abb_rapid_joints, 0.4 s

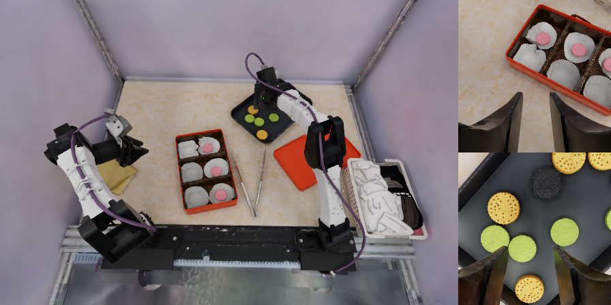R joints 24 132 116 -36 17 18, 540 -110 95, 63 -3 -77, -2 -100 2, 50. L joints 39 68 65 -81 68 84, 236 313 253, 62 -69 -39, -75 -67 -1, 29. Camera -149 42 932, 48 0 -88, 2 -100 1
T_ROB_R: MoveAbsJ [24.2,132.5,116.1,-35.9,17.1,18.3], vmax, fine, tool0;
T_ROB_R: g_MoveTo 50.3;
T_ROB_L: MoveAbsJ [39.4,67.7,65.4,-81.0,67.7,84.1], vmax, fine, tool0;
T_ROB_L: g_MoveTo 29.2;

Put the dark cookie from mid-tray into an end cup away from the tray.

T_ROB_R: MoveAbsJ [18.7,149.3,136.8,-36.3,14.5,15.2], vmax, fine, tool0;
T_ROB_R: g_MoveTo 49.8;
T_ROB_L: g_MoveTo 30.3;
